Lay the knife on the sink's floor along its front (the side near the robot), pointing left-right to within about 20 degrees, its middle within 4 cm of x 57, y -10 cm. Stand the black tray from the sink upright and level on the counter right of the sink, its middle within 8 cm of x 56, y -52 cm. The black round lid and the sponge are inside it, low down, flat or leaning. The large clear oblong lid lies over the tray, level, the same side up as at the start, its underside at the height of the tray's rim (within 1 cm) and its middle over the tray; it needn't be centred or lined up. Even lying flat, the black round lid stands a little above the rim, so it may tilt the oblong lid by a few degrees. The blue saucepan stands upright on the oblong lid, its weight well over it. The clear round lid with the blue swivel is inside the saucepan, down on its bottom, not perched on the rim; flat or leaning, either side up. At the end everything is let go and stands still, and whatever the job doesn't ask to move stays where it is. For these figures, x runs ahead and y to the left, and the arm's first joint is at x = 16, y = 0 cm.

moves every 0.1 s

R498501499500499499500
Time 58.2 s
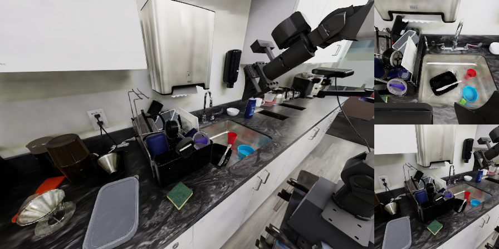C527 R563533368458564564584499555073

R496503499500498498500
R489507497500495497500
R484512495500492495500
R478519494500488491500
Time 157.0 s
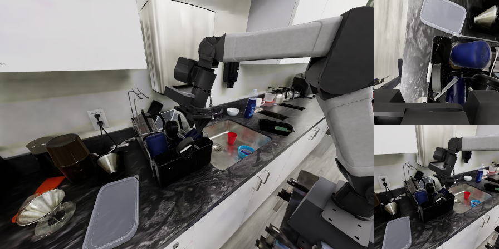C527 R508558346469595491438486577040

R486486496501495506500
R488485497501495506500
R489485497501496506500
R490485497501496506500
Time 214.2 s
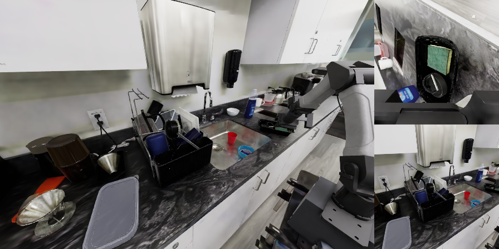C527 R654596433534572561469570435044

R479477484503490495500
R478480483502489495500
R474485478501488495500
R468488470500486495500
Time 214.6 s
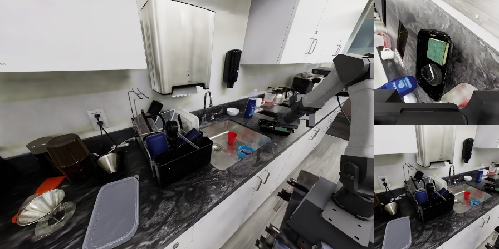C527 R646593426531570564478571433044

R466487471501485495500
R466486471502485495500
R467486471501485495500
R466487471501485494500
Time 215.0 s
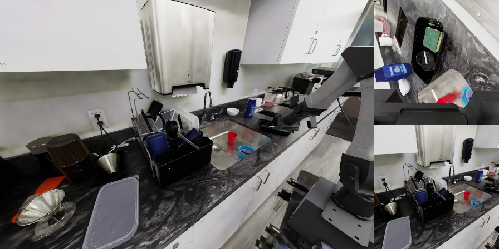C527 R636590415525569568489571431044

R465488472502485494500
R465489471502485494500
R465491471501485495500
R465492471501485495500
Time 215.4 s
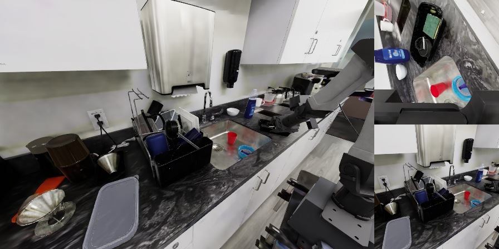C527 R625589406519568570502571430044

R466491472502485495500
R465492472502486494495
R465493472502486494495
R465494472502486494500
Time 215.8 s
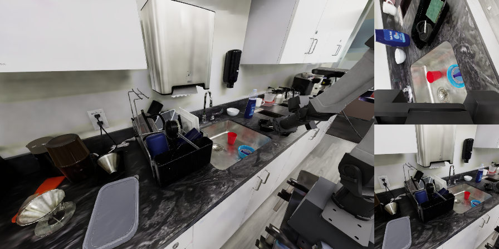C527 R613587396512567573515572432037

R467495472502487494500
R468495472503487494500
R468496473503488494500
R468497473502488494496
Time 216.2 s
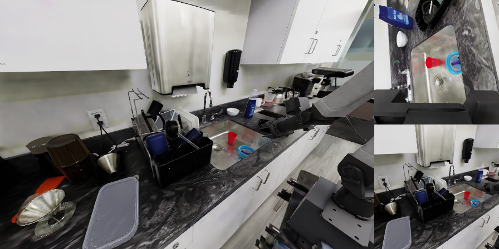C527 R600586387503566575527572436037

R469497473502489494500
R471498473502490493500
R472500472502490493500
R472502472501491493500
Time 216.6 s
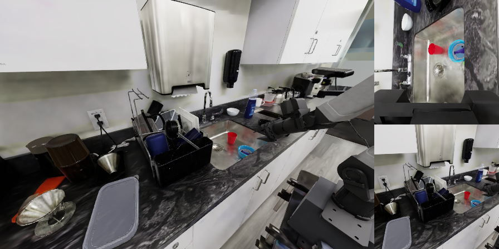C527 R588585378494564577539572443032

R473502473501491493500
R473501474502492493496
R473501474503492494500
R474502474502493494500
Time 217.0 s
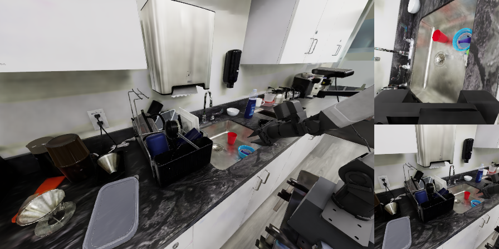C527 R576585369487563577552570451026

R475502474502494495500
R475501475503494495500
R475501477503494495500
R475502477503495495496
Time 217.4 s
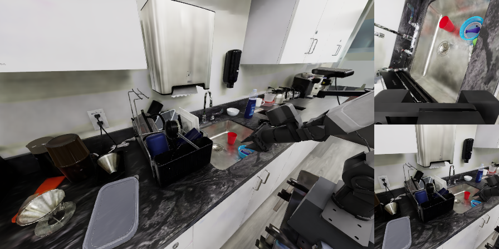C527 R564585359480562576561568460026

R475501477503495496500
R475500478503495496500
R474500480503495496500
R471498481504495496500
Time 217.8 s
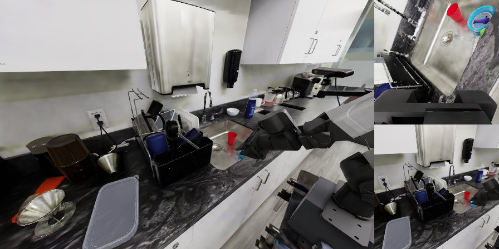C527 R554587349474562574569565469021

R468495483504495497500
R465492485505495499495
R465492485505495499495
R465494484505494498500
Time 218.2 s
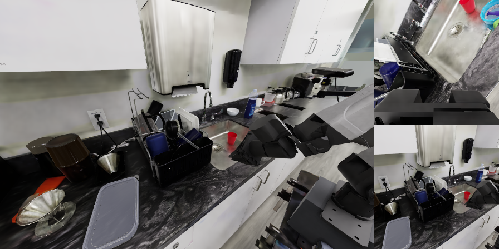C527 R543587340468561572575563480014

R464493483505494498500
R464494482504494498500
R464494482504494499500
R463494482504493499495
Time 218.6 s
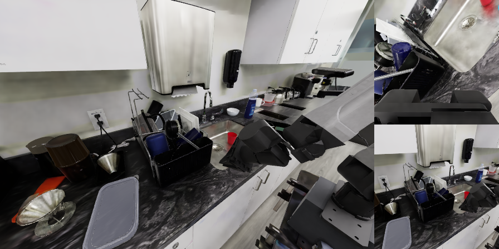C527 R532586332463560571579561490014

R463495480505493499495
R462496480505492498500
R463497479505492498500
R463496480505492498500
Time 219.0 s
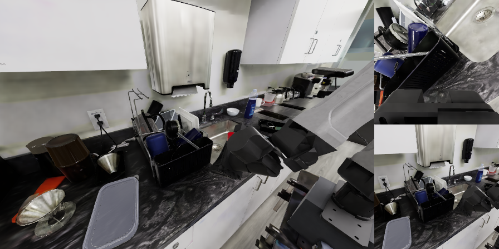C527 R520586324456558568580560501009

R463497479505491497500
R462498480505490496500
R461499480505490496500
R461500481506490496500
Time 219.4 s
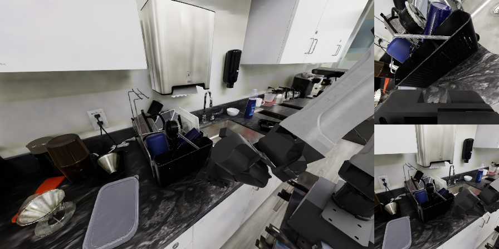C527 R507585316450557565581558511009

R460502481506489496500
R460503483506489496500
R459503484506488496500
R457504485506488496496
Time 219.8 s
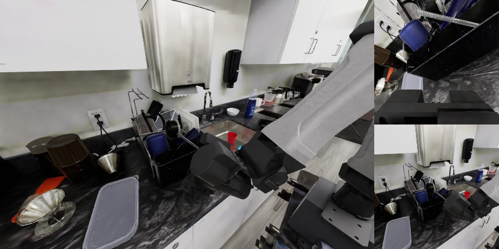C527 R495586310445556562581554523007

R454505485506487496500
R454506485505486496500
R454508487505485497500
R454509489505485497500
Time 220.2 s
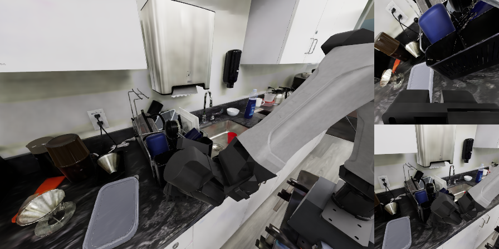C527 R481588306439554558578552534000

R454511490505485496500
R454513493505485496500
R454514497505485496500
R455515499505485496500
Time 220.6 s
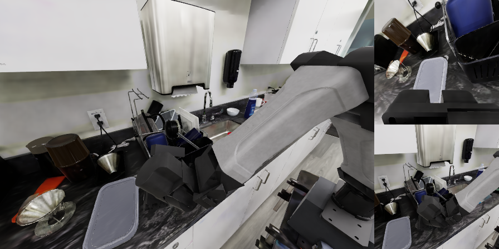C527 R466591302432553551574549547000

R455515501505486496500
R459515505505487496500
R465515508504489496500
R472515509504491496500
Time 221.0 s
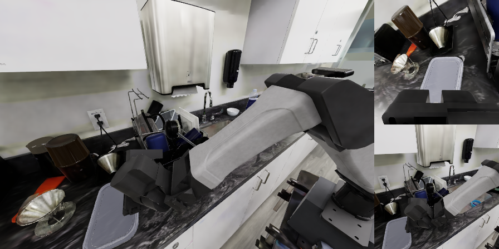C527 R453593301428552545569546557000

R476513508503492497500
R485511507503494498500
R487511508502495498500
R488511509502496498500
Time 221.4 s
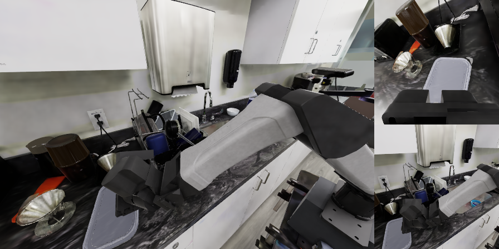C527 R448595301426552542566544561000

R487511509502496498500
R490511509502497498500
R490512509502497498500
R490511509501497498500
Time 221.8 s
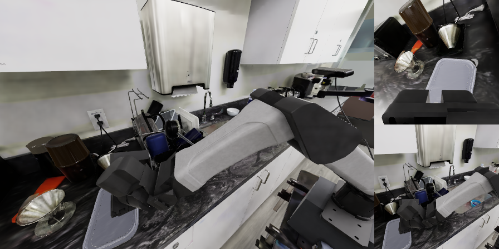C527 R445595301425551541564543564000

R492511510501497498500
R493511510501497498500
R494511510501498498500
R495511510
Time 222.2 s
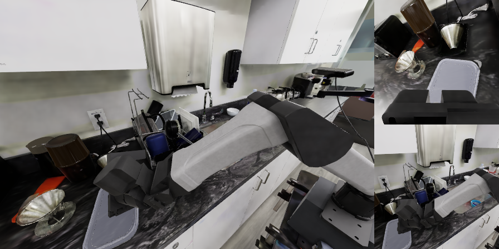C527 R443595301424552540563543565000

R497511509
R498510510
R498510510
R498510510
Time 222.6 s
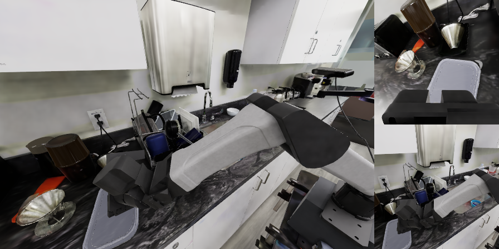C527 R442596302424552539563542565000

R499509509
R500506505
hold
R499498498
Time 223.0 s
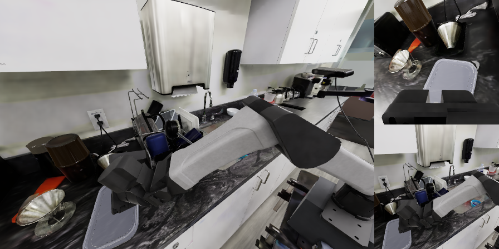C527 R442599304425553540564541566000

R499498498
R499498498
R499498498
R499498498
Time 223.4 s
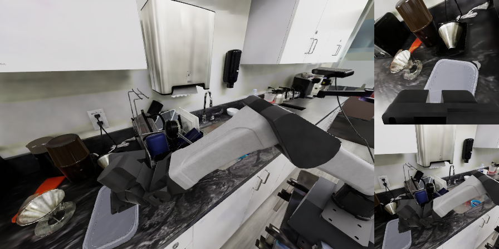C527 R442598304425553539563541566000

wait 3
R499502499
R499503500
R496507502
R495512503
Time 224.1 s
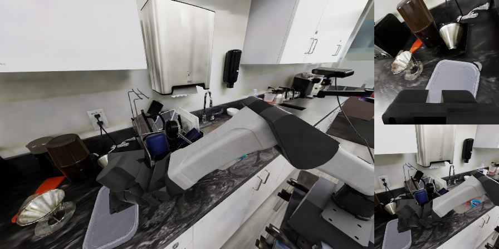C527 R441598304424552539563542566000

R493518504
R493522505
R492524507
R492523509
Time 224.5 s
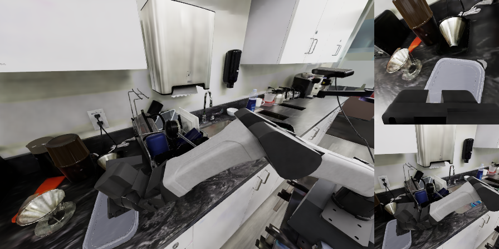C527 R438604304424552539563542566000

R494522510
R497520510
R499515509
R499512508
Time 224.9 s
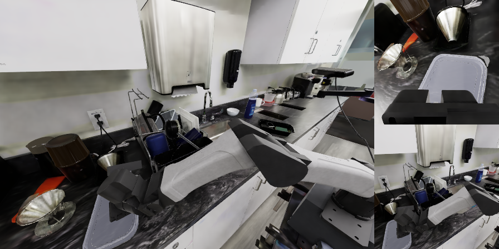C527 R437611305425553539563541566000

R499509507
R499509506
R499510507
R500510507
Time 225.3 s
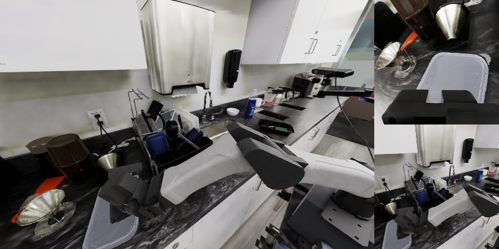C527 R437613305424553539563541566000

R500510507
R501512507
R501512507
R503512507
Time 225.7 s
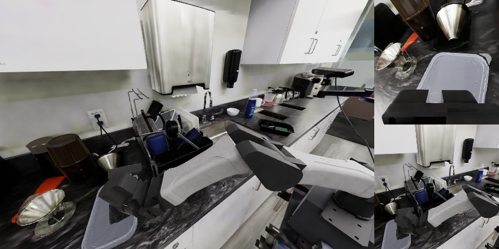C527 R436613305424551539562542566000

R504512507
R504512507
R504511507
R504511507
R504511506
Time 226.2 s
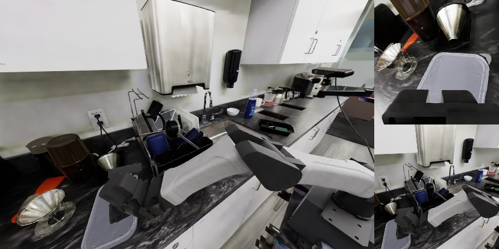C527 R435613305423551539562543566000

R505511505
R505511504
R505511503
R505510502
R505510502
R505510502
R505510502
R505509502
R505509500
R506509498
R509509494
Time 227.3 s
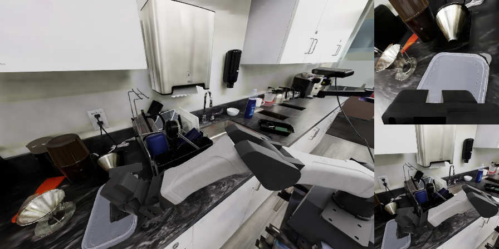C527 R435613306423551539562543566000

R511509488
R518509475500500496500
R525509462500500495500
R530509454500501495500
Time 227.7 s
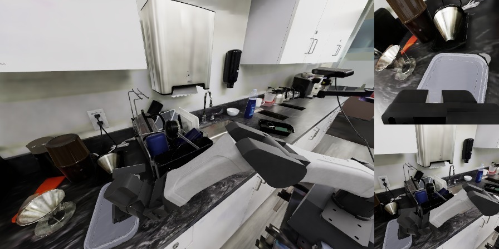C527 R438613305423549542563543565000

R526509452500499495500
R525509445499498496500
R526508441498497496500
R527508439497496496500
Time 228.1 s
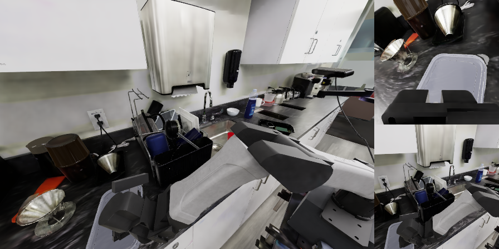C527 R444613296425548545565541564000

R526508439497495496500
R525508442497495497500
R522507451496495497500
R519507458496495497500
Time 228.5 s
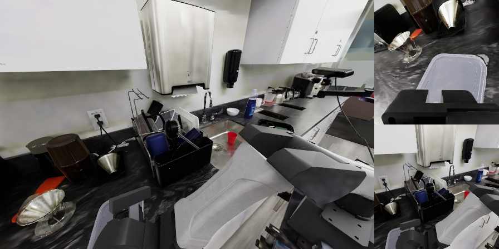C527 R448613286425548546565541564000

R515507465496495497500
R513507469496495496500
R512504471496494496500
R510499471496494497500
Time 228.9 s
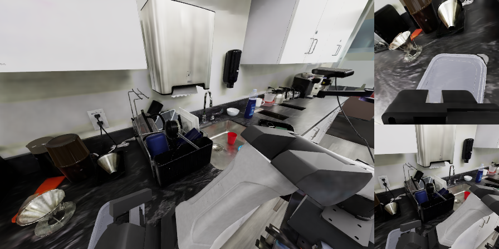C527 R448613285425548546566541563000

R510490471497494497500
R509480472497494497500
R507471473497494498500
R503463474496494500500
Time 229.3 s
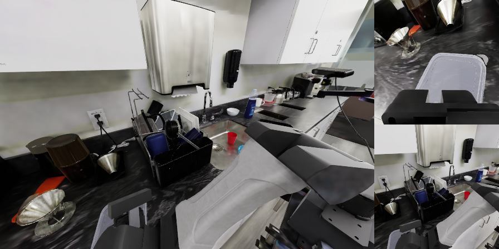C527 R451613284428552546568536564000

R501458474495496504505
R499452474495497508505
R499447472494500514506
R499442469493502518506
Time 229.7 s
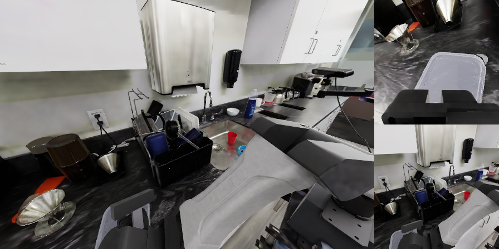C527 R455613282428553545567536564000

R501439468492506523508
R502435468491509527507
R503433470490511530506
R504431473489512532500
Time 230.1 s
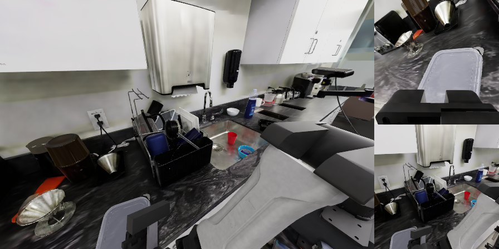C527 R459611276423543548564550559007

R505431475488513532507
R506433476487513531506
R506435476486513532510
R506437475485513532507
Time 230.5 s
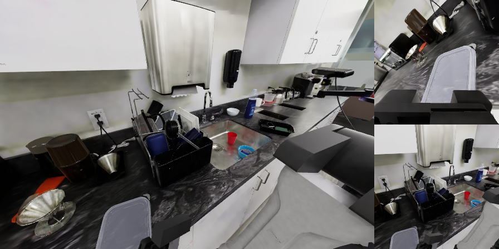C527 R464606272420528554556568548017

R507442476484513532511
R510450477484512530508
R513460478483512529514
R516472479484511526509
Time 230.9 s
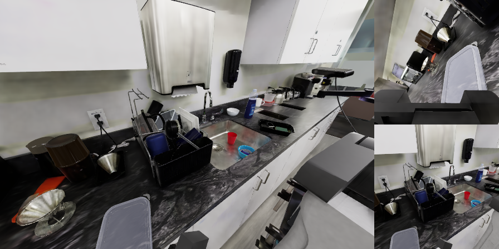C527 R466597267421513559539586533034

R519482479484511525516
R519485480484510523510
R514482484487508518506
R510477485487507518508
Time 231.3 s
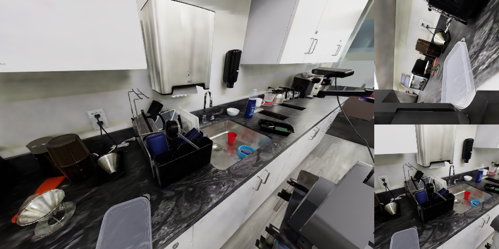C527 R472601264424507565528593522049

R507473485486506519508
R507474483487505519506
R504474481488504517500
R503472480488504516505
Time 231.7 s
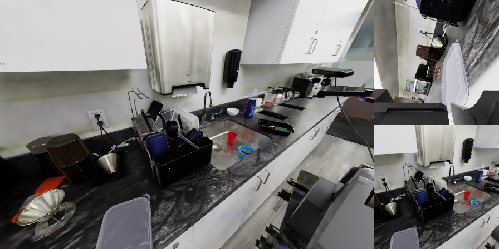C527 R475602263427505569521597515057

R501469480487504517505
R501468480488503517500
R501470481489502516500
R501472482490502515500
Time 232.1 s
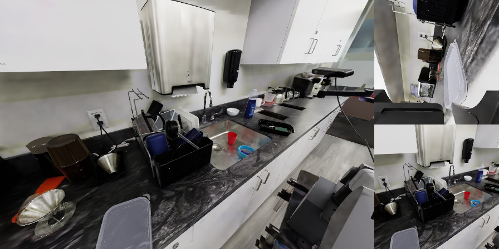C527 R476602262429503571514599510061

R499472483491501513500
R497471483492501511500
R496469483492500511500
R496469483492500511500
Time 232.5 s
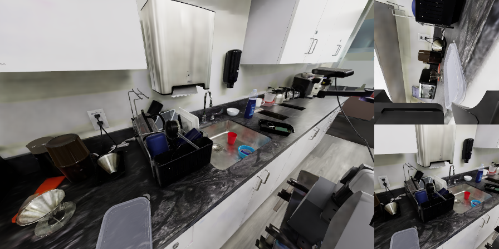C527 R477602262430502572512599508061

R496470483492499510500
R497472485493499509500
R496475491495500507500
R495476496496500506500
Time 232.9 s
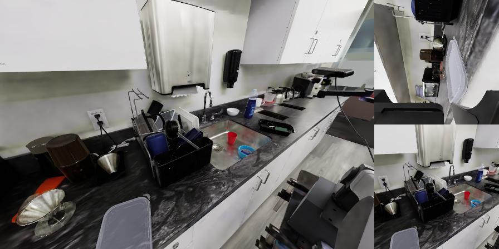C527 R477600258430502571507600504061

R495478498497500505500
R496485499498500503500
R498494500
hold
